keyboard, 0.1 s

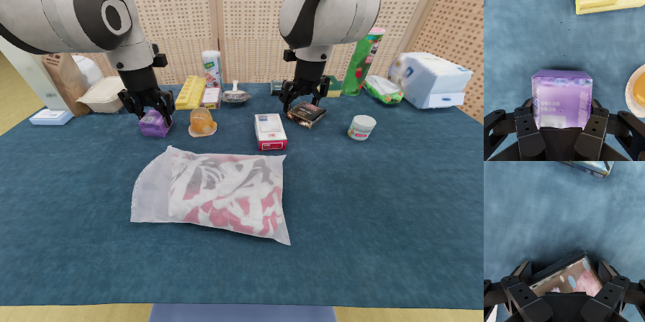R 179 327 544, -1 100 -1, 97 2 26, 85. L -251 310 465, 0 100 0, 100 0 -10, 56. Camera 337, -1 71 70, 100 2 0

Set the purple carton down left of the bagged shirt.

R> d1 s14 L> a4 r8 s6 x39
